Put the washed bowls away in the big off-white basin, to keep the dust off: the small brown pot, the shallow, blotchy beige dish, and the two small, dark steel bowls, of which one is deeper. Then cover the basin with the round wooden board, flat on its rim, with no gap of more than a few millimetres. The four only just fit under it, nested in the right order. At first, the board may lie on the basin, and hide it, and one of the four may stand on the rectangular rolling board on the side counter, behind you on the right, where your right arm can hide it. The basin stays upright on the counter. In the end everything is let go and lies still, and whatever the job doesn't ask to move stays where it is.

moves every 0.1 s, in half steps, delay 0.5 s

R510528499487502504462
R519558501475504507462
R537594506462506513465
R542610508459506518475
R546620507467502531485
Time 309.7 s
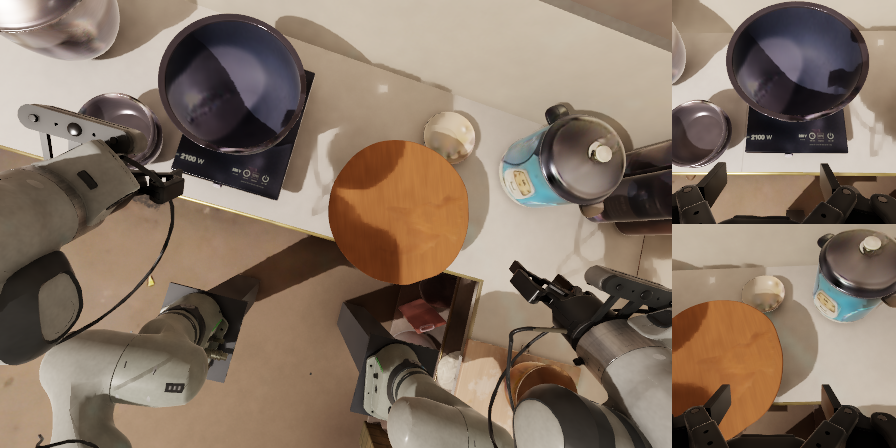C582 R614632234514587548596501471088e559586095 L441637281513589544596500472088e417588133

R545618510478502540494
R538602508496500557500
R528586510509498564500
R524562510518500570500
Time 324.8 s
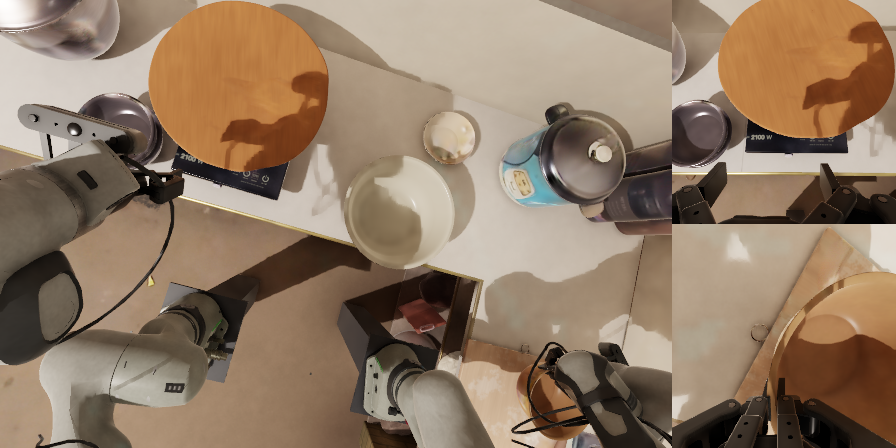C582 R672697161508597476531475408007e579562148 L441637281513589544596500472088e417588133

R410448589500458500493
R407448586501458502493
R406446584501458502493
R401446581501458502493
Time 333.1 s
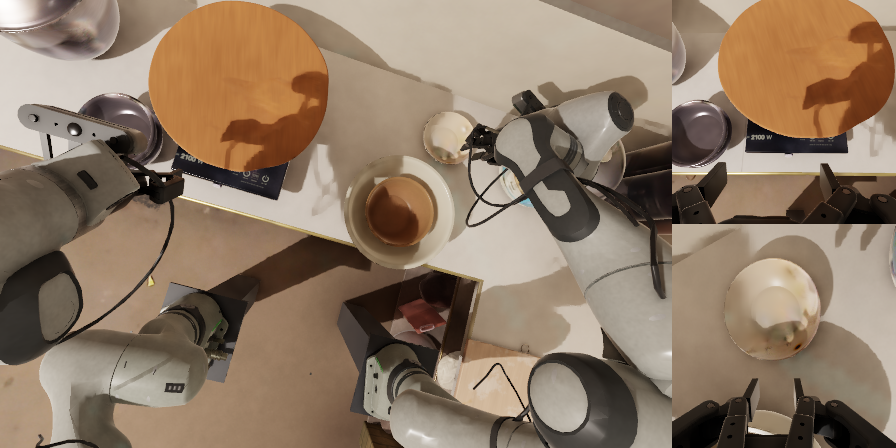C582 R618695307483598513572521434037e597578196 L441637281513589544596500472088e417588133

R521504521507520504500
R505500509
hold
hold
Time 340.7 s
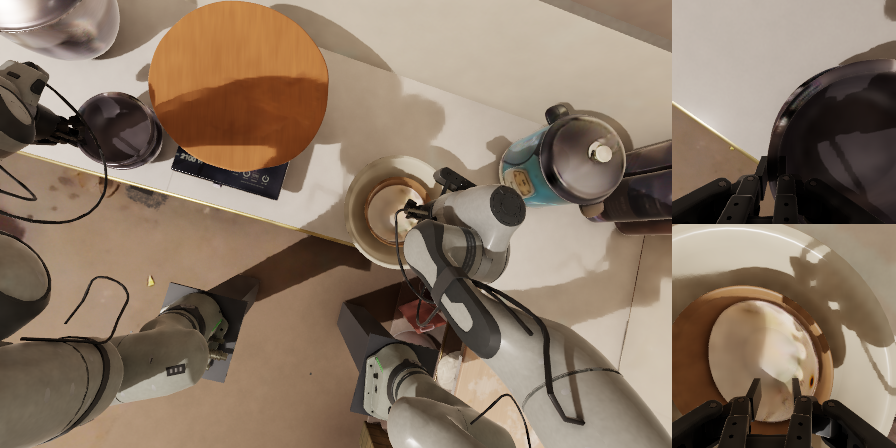C582 R580702264498600500588502452043e577564171 L364705311500600500593500535013e417571230

R499524504
R500514506
R499516504
R499516504
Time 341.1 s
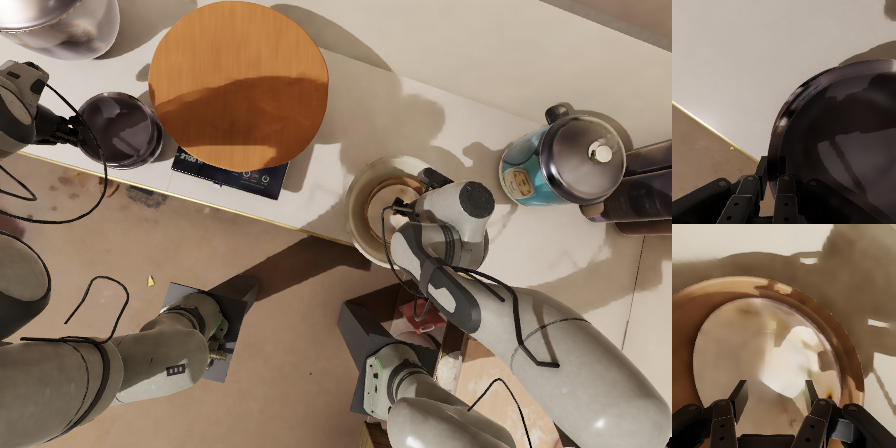C582 R579715264499600500588501452059e580567180 L364705311500600500593500535013e417571230

R497512505
R496508507
R496508507
R496510507
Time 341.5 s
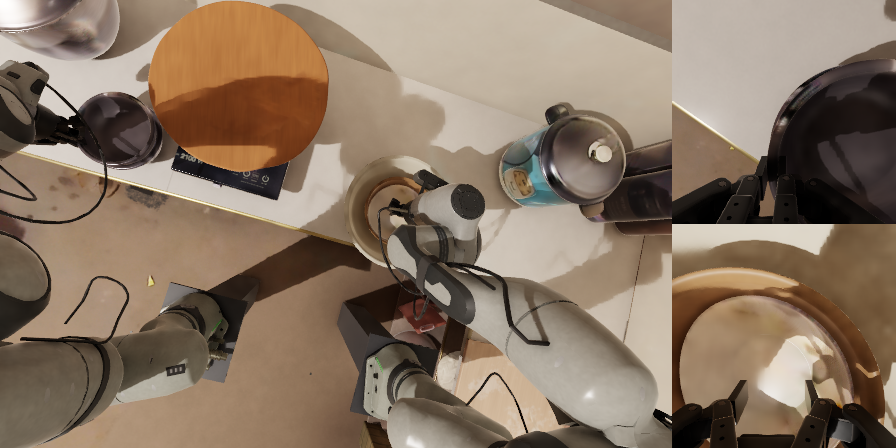C582 R578719265499600500588500452059e581568185 L364705311500600500593500535013e417571230

R497510505
R495510506
R495508506
R496508507
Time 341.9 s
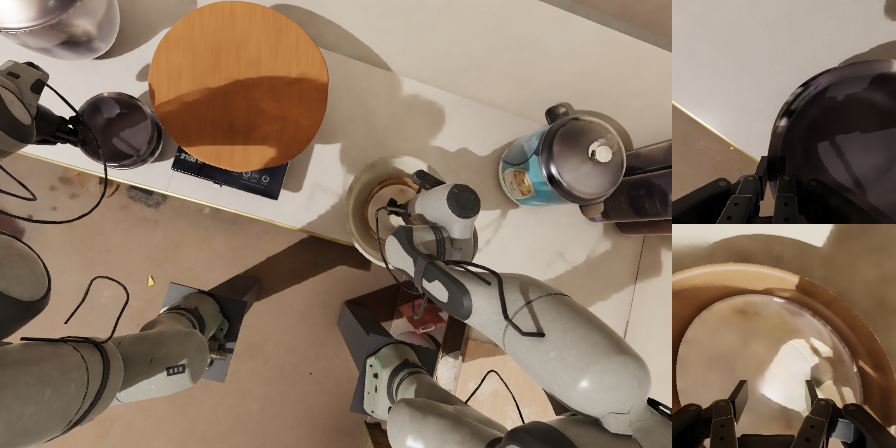C582 R577721265499600500588500452059e582569187 L364705311500600500593500535013e417571230

R498508507
R497508505
R497508505
R497506505
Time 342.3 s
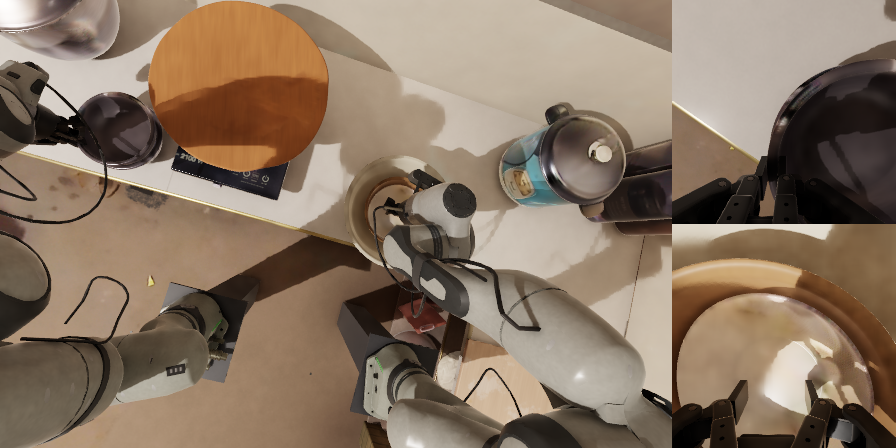C582 R576722266499600500588500452059e582570188 L364705311500600500593500535013e417571230

R499506504
R499508504
R499508504
R497508505
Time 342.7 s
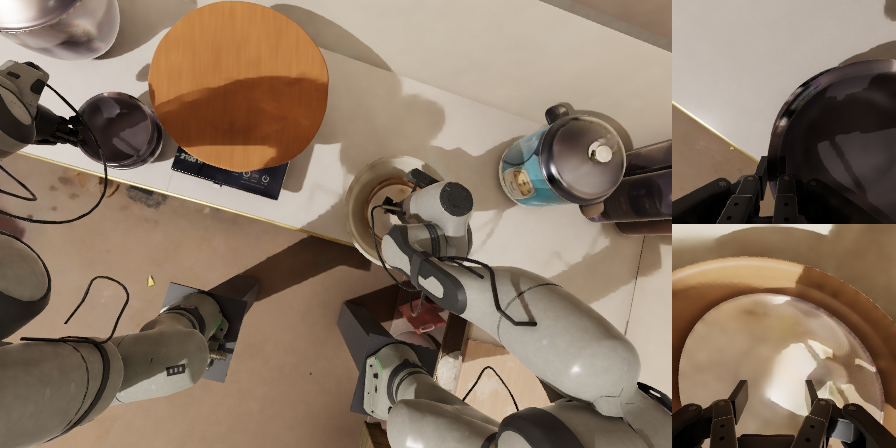C582 R575723266500600500588500452059e582571189 L364705311500600500593500535013e417571230

R497508505
R499508504
R499506504
R499506504
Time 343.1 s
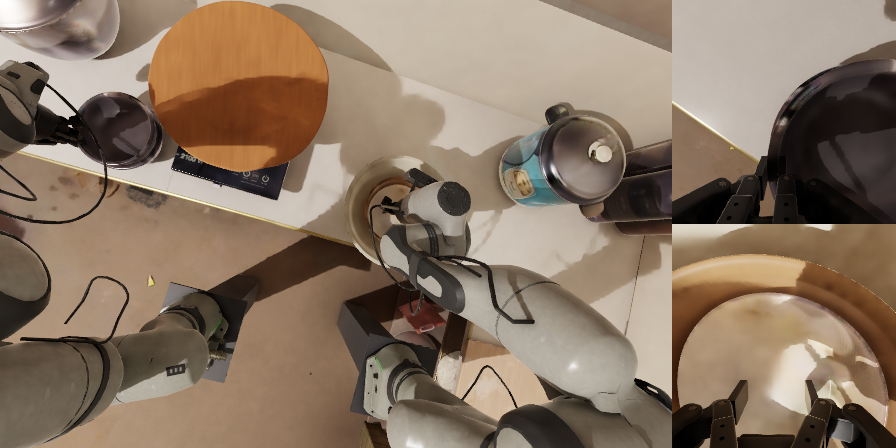C582 R575724267500600500588500452059e582571190 L364705311500600500593500535013e417571230

R497506505
R499506504
R501506504
R503504503
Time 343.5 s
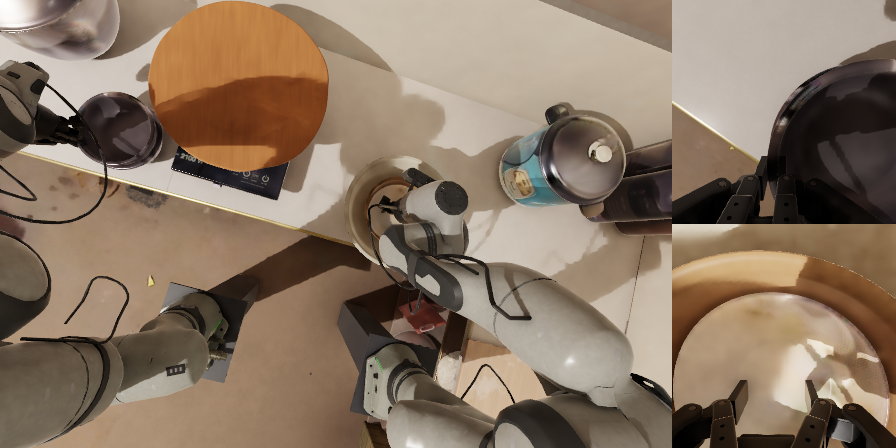C582 R574725267500600500588500452059e582572191 L364705311500600500593500535013e417571230

R501504504
R501504502
R501504502
hold
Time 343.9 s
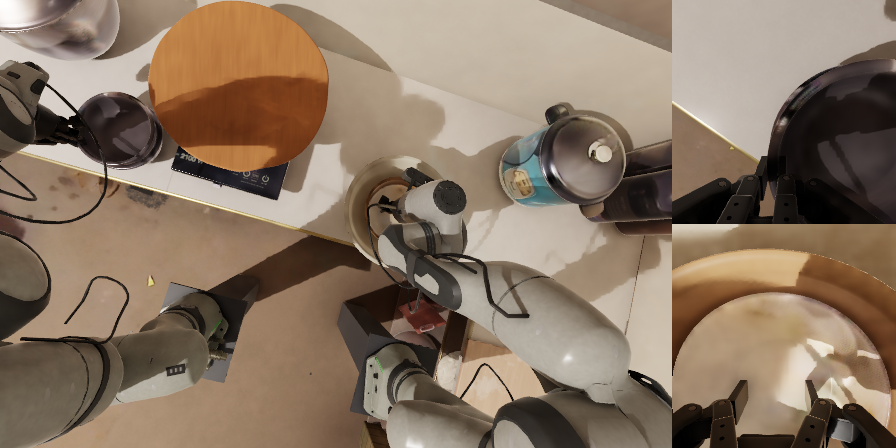C582 R573725268500600500588500452059e582572192 L364705311500600500593500536013e417571230

hold
hold
hold
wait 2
R502472499 L500472500
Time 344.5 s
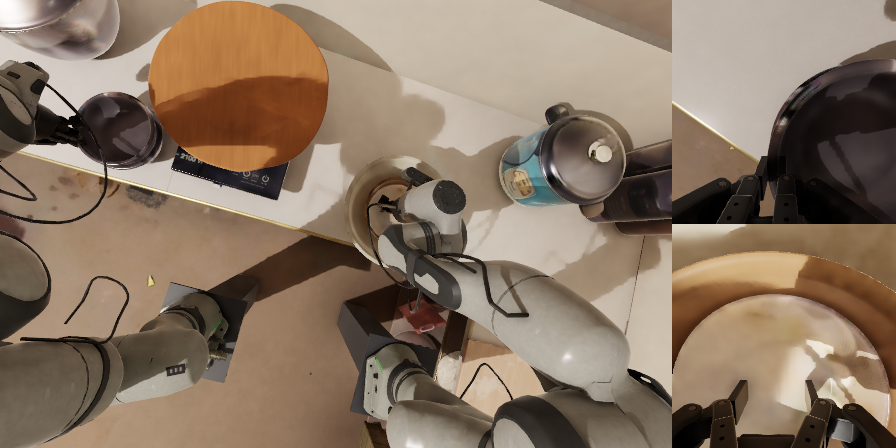C582 R573726268500600500588500452059e581571190 L364705311500600500593500536013e418570228

R502444499 L500442500
R499396498 L508408479
R496374493 L514402456
R505370490498500501528 L534424419500504500490
R515376487498500501528 L550446395500506500490
R559412474499500502526 L564462385500506500490
R596442459499500502516 L566458391501506502490
R621468450501500502507 L572458397501506502490
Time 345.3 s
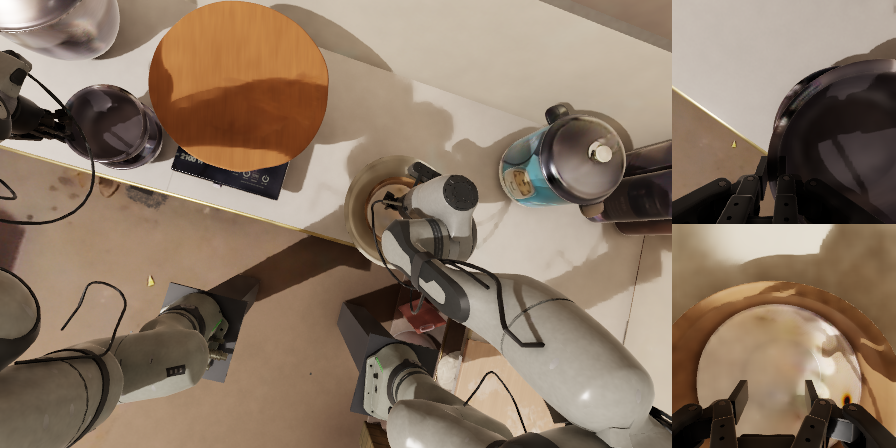C582 R574708269500600501588500452059e579567180 L366689307500600500593500536013e419566216

R612466455 L579462400501506502490
R603460455 L588464409501506502490
R610460455 L592464417501504502490
R612460455 L604468428500504500490
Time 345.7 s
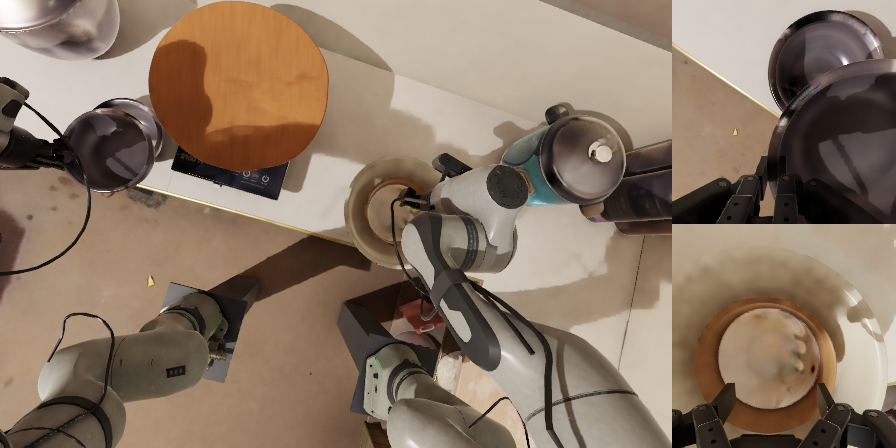C582 R582690265500600500588500452084e575562164 L376680287501600500595499532013e422562190

R610458457 L610470436500506500490
R608460458 L621474452500506500490
R607464458 L626476461500504500490
R584474467 L629484472500504500490
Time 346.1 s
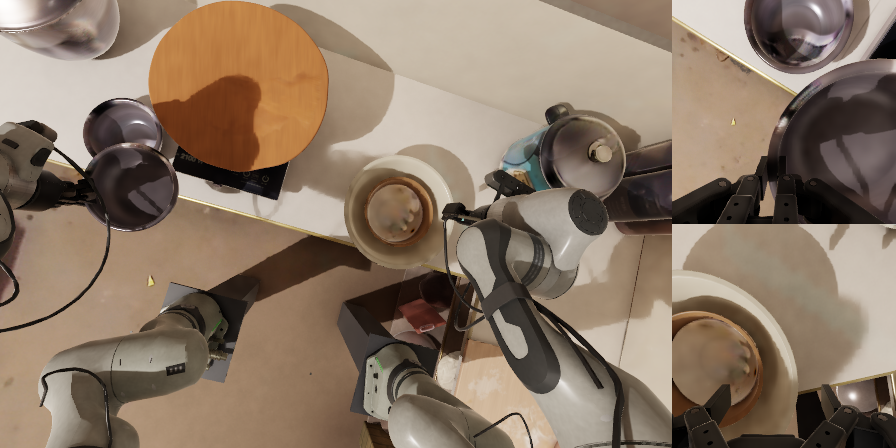C582 R611682255500600501587500451088e576561155 L396671265500600500596500527013e428571156

R562480476 L632488480500506500490
R524490491 L633492492
R503494497 L635494498500504500490
R492496502 L634498508500506500490
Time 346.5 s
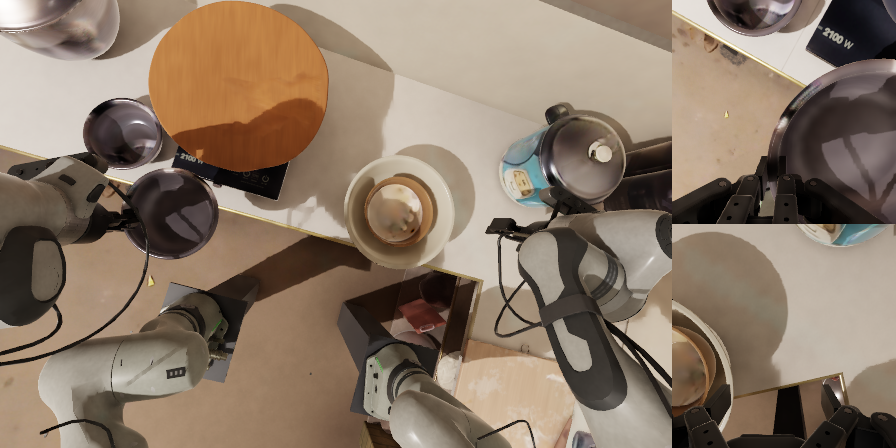C582 R635675246500600501587500451088e578561152 L421666254500600500597500523013e428583137

R496496499 L635502512498506501490
R498496499 L633506519498506501490
L635508521
L636512522499504498490
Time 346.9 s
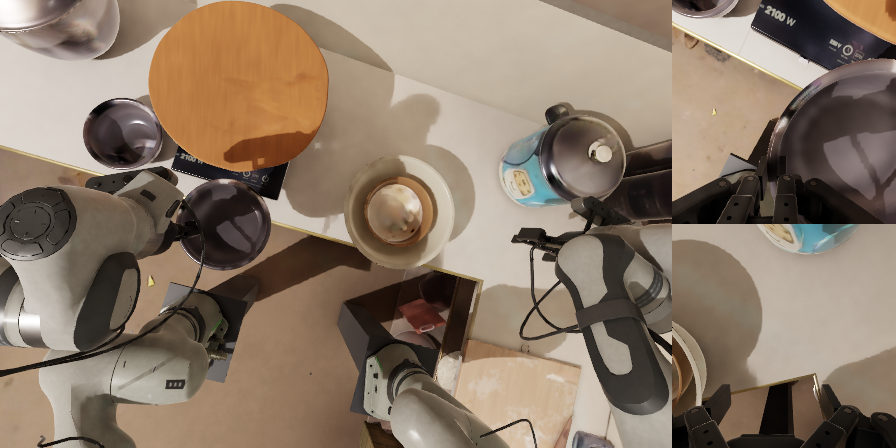C582 R644673243500600500588500452088e579561152 L448664251500600501598500519013e423585136

L634514523499506498490
L633516525500506500490
L635520525500506500490
L633522525500506500490
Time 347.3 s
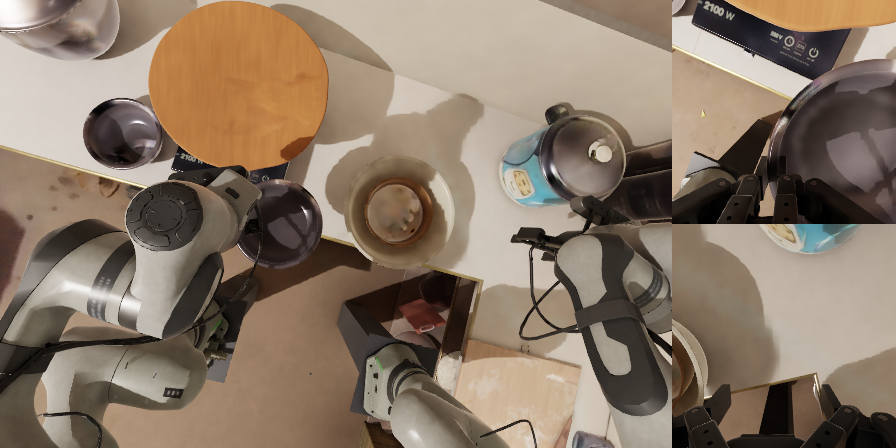C582 R643672243500600500588500452088e579561152 L473665253499600500599501514013e423576147

L629524529500504500490
L629524527498504501490
L632526524498506501490
L630528524500506500490
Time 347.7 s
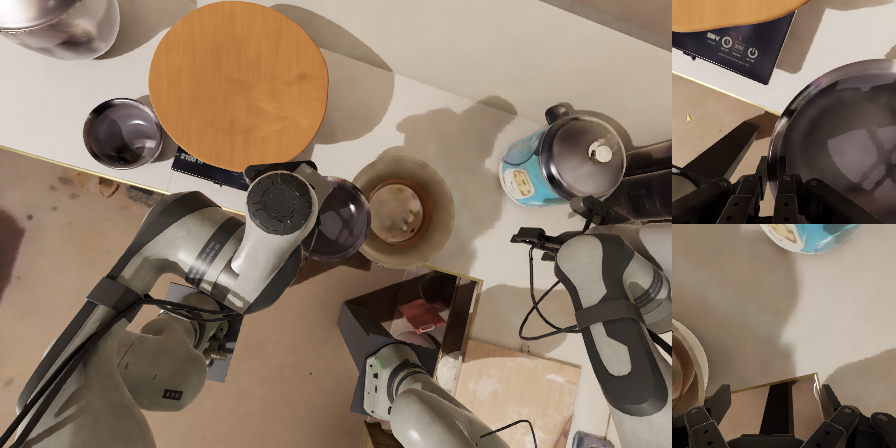C582 R643672243500600500588500452088e579561152 L504669257500600500600500509014e433565169

L628528523500506500490
L603524518
L579518514
L538504508
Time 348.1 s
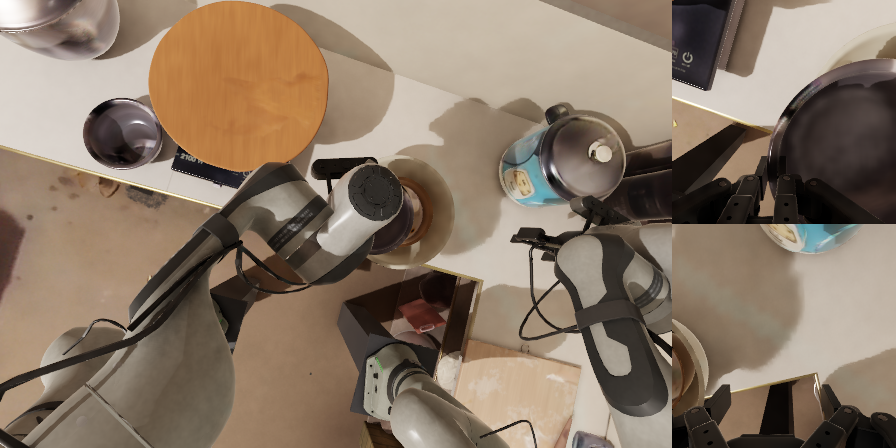C582 R643672243500600500588501452088e579561152 L531675262500600500600500505014e444563194

L513498500
L498496501
hold
hold
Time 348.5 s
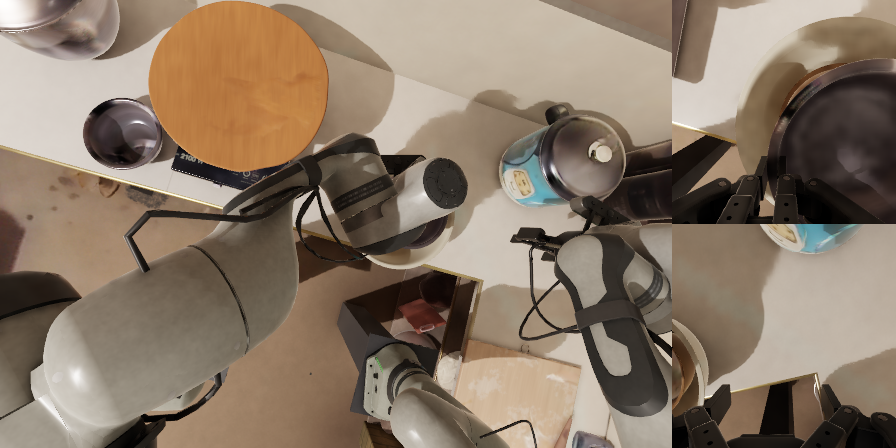C582 R643672243500600500588501452088e579561152 L552680265500600500600500503014e451567216

hold
hold
hold
hold
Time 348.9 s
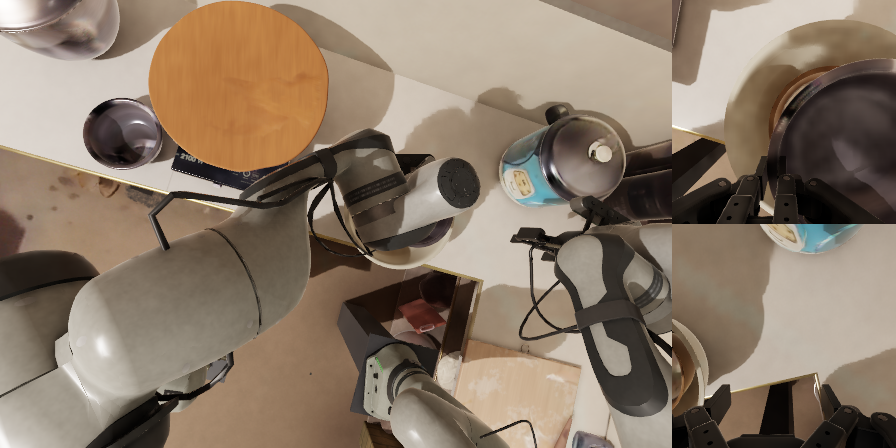C582 R643672243500600500588501452088e579561152 L553680265499600500600501503014e453569219

hold
hold
hold
L493528504
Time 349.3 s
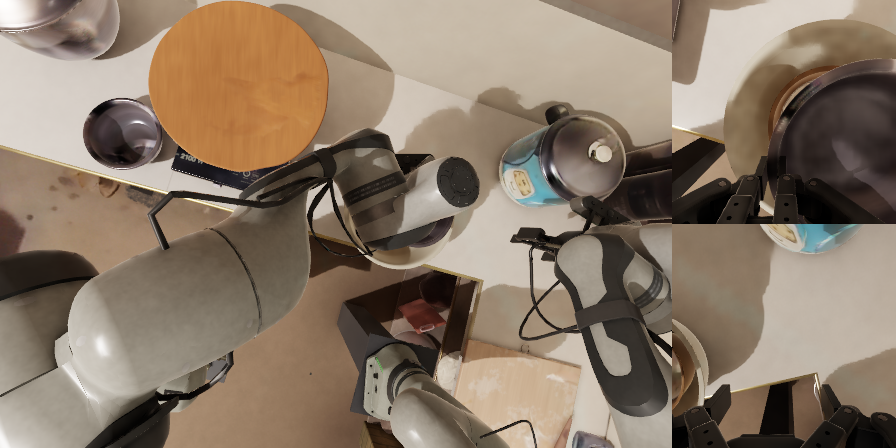C582 R643672243500600500588501452088e579561152 L554680265500600500600500503014e453569219

L486556508
L486588508
L493594506
L501572502
L501550502
L499532504
L498532501
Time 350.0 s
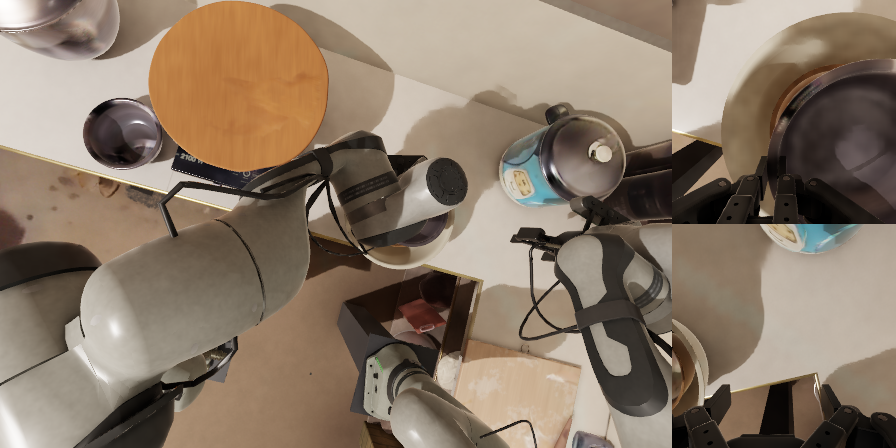C582 R643672243500600500588501452088e579561152 L551690266500600499600500503014e454571223

L500520500
L499506502
L499496502
hold
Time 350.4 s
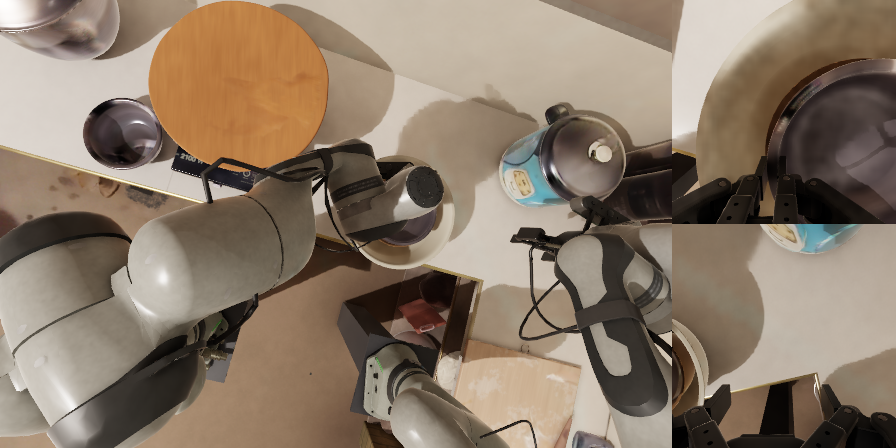C582 R643672243500600500588501452088e579561152 L551702266500600499600500502014e457575229

hold
hold
hold
hold
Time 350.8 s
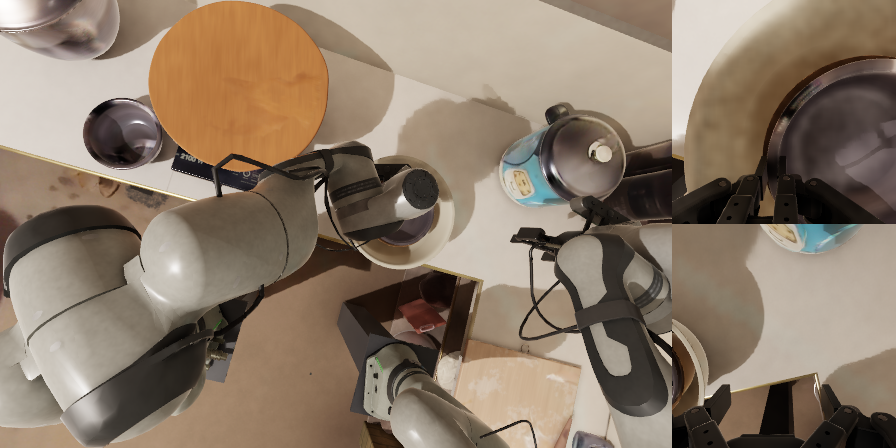C582 R643672243500600500588501452088e579561152 L552705266500600499600500503014e458576230

hold
hold
hold
L500500500500502500515
L500500500500502500515
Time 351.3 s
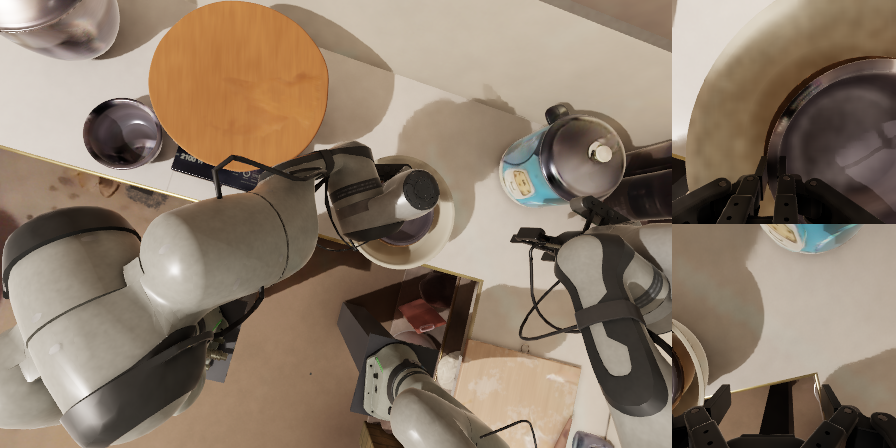C582 R643672243500600500588501452088e579561152 L551705266500600500600500503014e458576230

L500500500500500500514
L500500500500500500507
L500472500
L500444500
L458426500501510502514
L418432499499520502514
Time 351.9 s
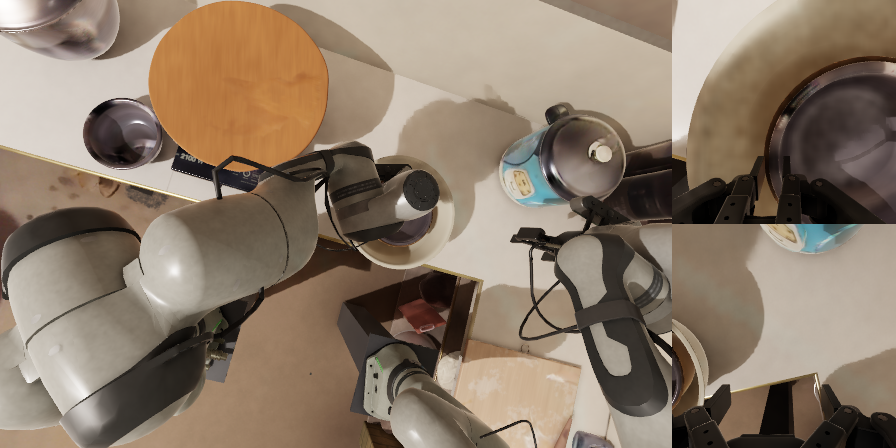C582 R643672243500600500588501452088e579561152 L551705266500600500600500502025e458575229

L381458500498522501511
L374474498498524501500
L372484492500526500500
L373484494500526500500
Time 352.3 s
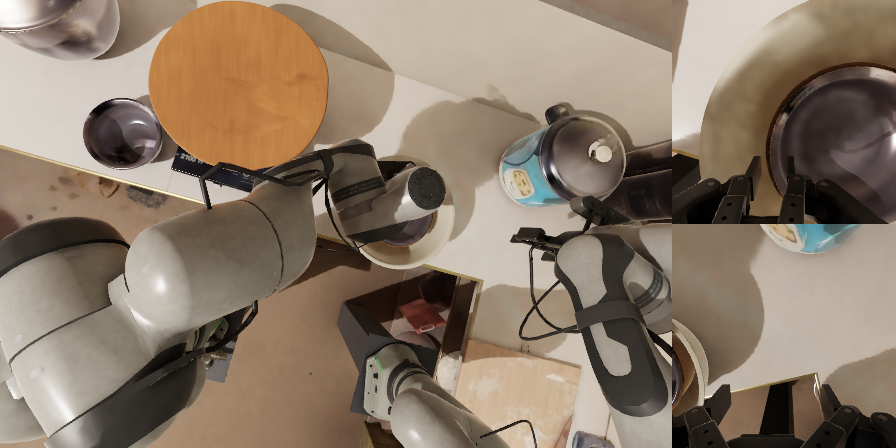C582 R643672243500600500588501452088e579561152 L550695267499600501600501499031e454571222

L372486496500526500500
L372490496500528500500
L374492496500528500500
L372492496500526500500
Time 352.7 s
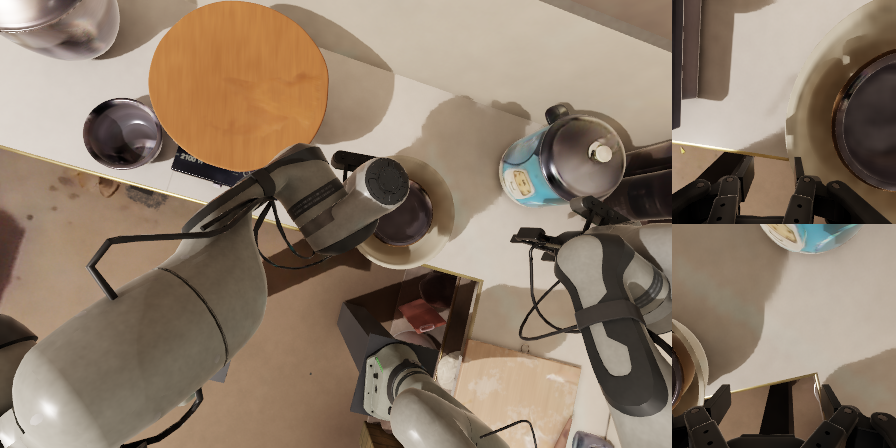C582 R643672243500600500588501452088e579561152 L527688267497600500599503483042e446564204

L370494499500526500500
L371496502500526500500
L371500507501526502500
L370502511501526502500
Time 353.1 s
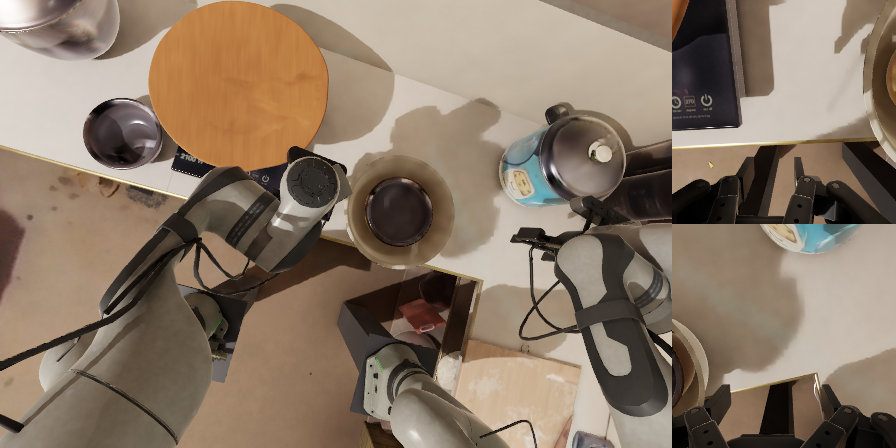C582 R643672243500600500588501452088e579561152 L499685267497600502593504464042e439562182

L370508520501526502500
L370512526501528502500
L374518533502528501500
L376520539502526501500
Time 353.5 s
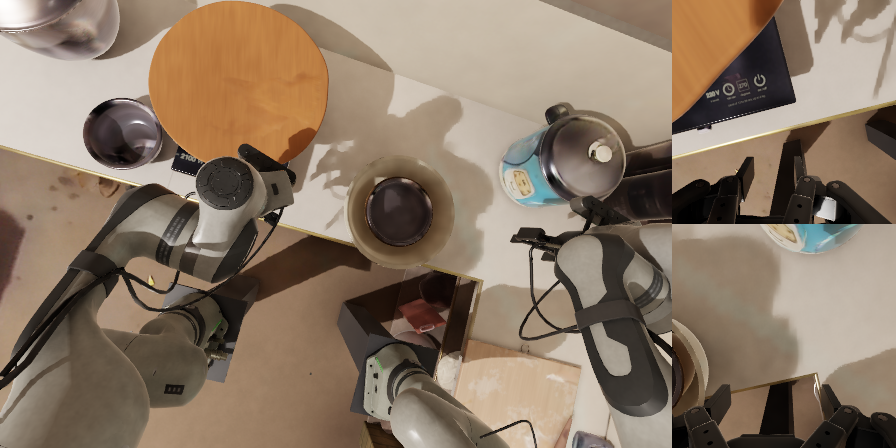C582 R643672243500600500588501452088e579561152 L469684267496600503583505444042e432565167

L378528546501526502500
L379530550501526502500
L386534559501526502500
L388538560501526502500
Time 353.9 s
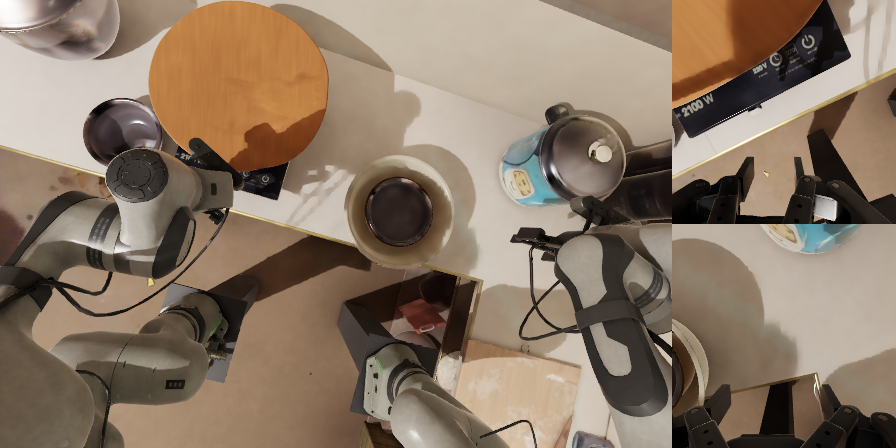C582 R643672243500600500588501452088e579561152 L442686272496600504570506429042e429566166

L396546564501526502500
L398548565502526501500
L427546551502520499500
L453544537500516500500
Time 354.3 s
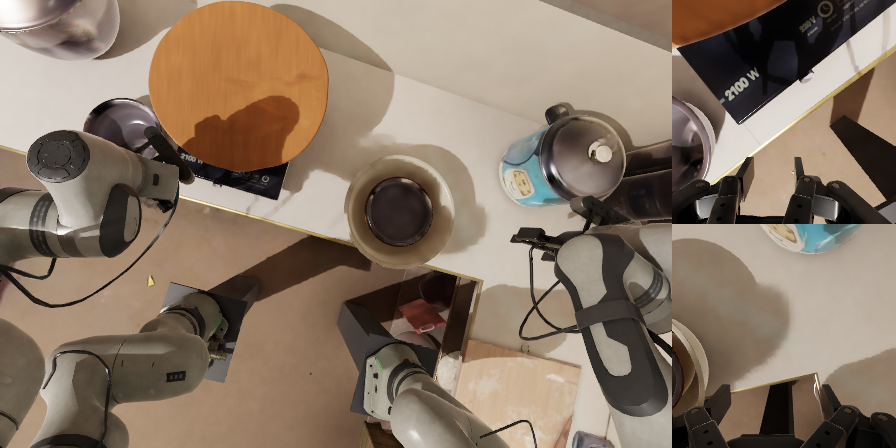C582 R643672243500600500588501452088e579561152 L417692282496600506555507417042e427563179

L485524519500508500500
L494508508
hold
hold
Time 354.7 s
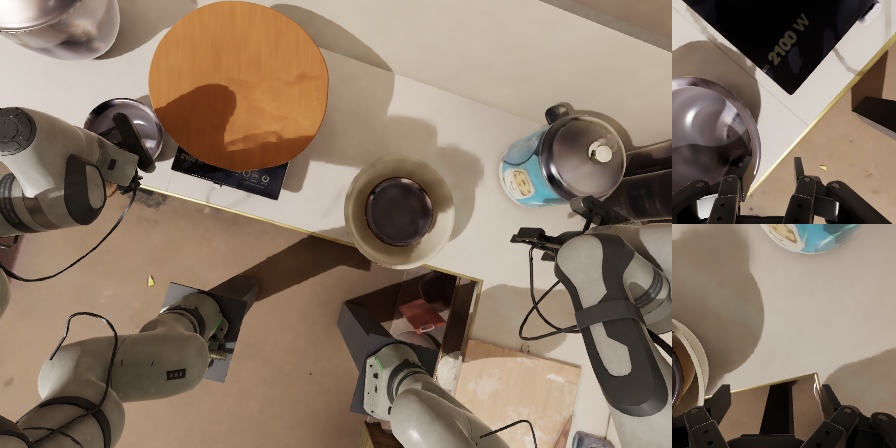C582 R643672243500600500588501452088e579561152 L396701294496600508539509408042e424562199

hold
hold
hold
L497516509
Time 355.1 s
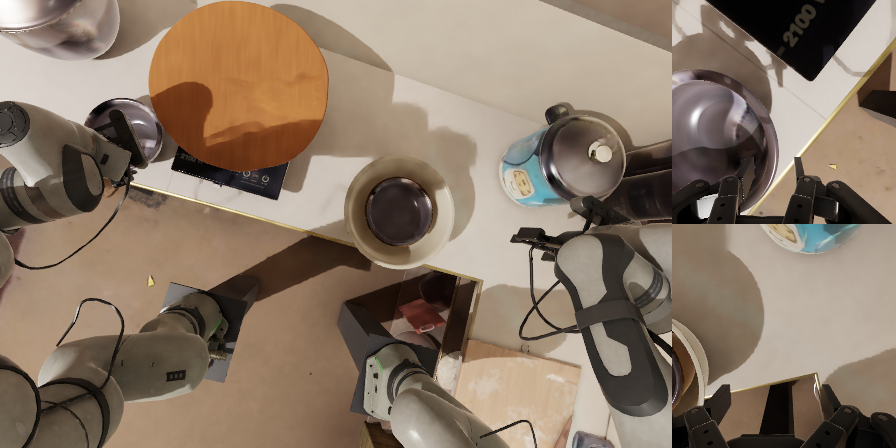C582 R643672243500600500588501452088e579561152 L394704297497600508536509407042e423562207

L491530517
L491538517
L497534509
L501528504
L499528502
L501520504
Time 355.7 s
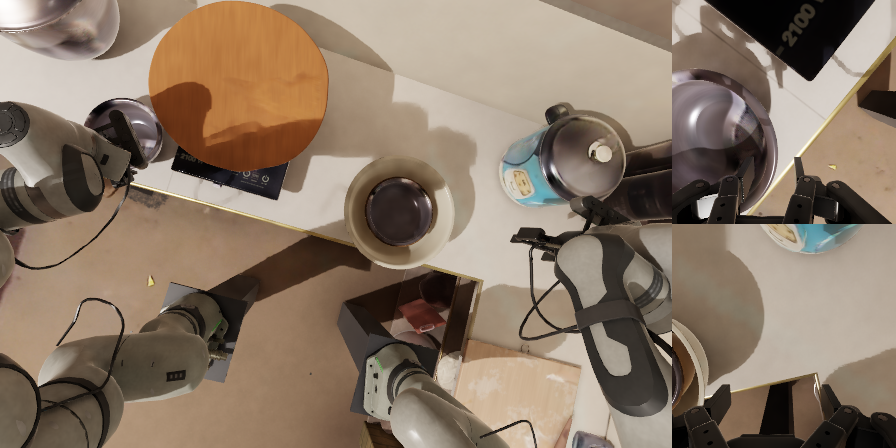C582 R643672243500600500588501452088e579561152 L393707298497600508536509407042e423563209

L501506504
L501496502500500500460
L500498500500500500460
L500498500500500500461
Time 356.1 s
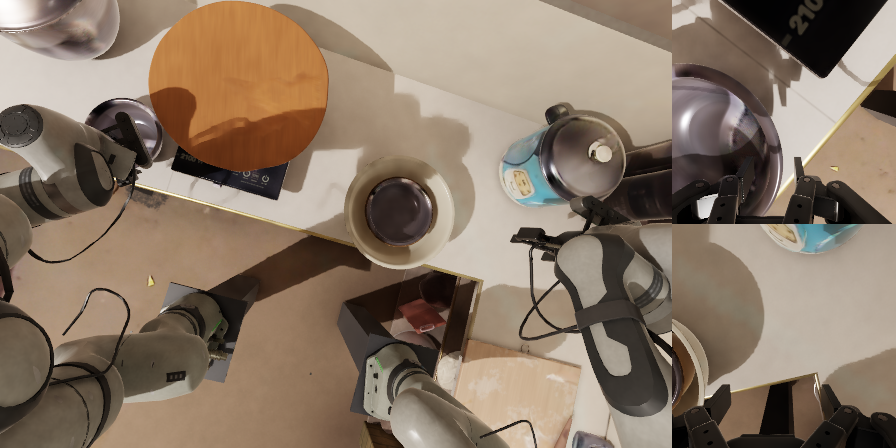C582 R643672243500600500588501452088e579561152 L393714299497600508536508407042e423565217

L500500500500500500470
L500500500500500500479
L500500500500500500484
L500500500500500500484
